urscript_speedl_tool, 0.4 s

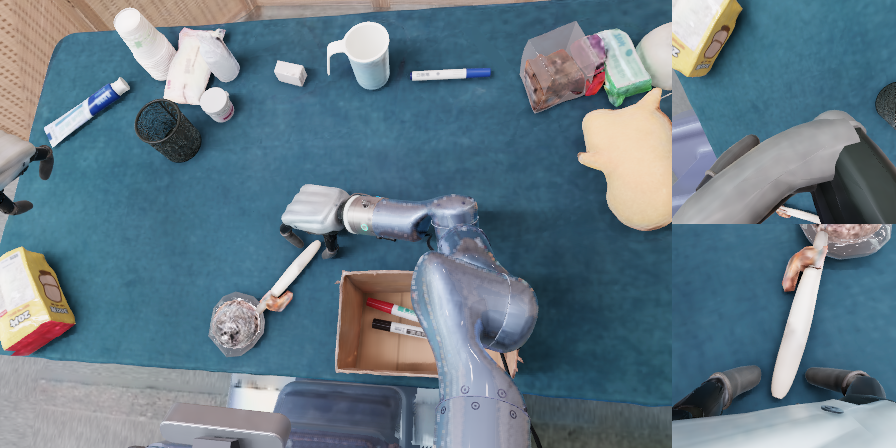R -201 848 216, -25 81 -54, -91 0 41, 39, tips -14 95 119, -31 128 143, -34 76 91, -46 75 79, -60 76 58. L -570 619 267, -4 100 -9, 35 10 93, 38, tips 3 93 118, 20 132 139, 25 79 87, 42 76 78, 55 79 64. Camera 859, -18 94 29, 98 18 0

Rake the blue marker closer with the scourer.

speedl(in_tool([-0.002, 0.000, 0.001, -0.02, 0.01, -0.01]), a=5) # right
rq_move(194) # right
set_thumb([0.002, 0.005, -0.007]) # right
set_index([0.000, -0.010, -0.002]) # right
set_middle([0.000, 0.000, 0.000]) # right
set_ring([0.000, 0.000, 0.000]) # right
set_little([0.000, 0.000, 0.000]) # right
speedl(in_tool([0.000, 0.000, 0.000, 0.00, 0.00, 0.00]), a=5) # left
rq_move(147) # left
set_thumb([0.000, 0.000, 0.000]) # left
set_index([0.000, 0.000, 0.000]) # left
set_middle([0.000, 0.000, 0.000]) # left
set_ring([0.000, 0.000, 0.000]) # left
set_little([0.000, 0.000, 0.000]) # left
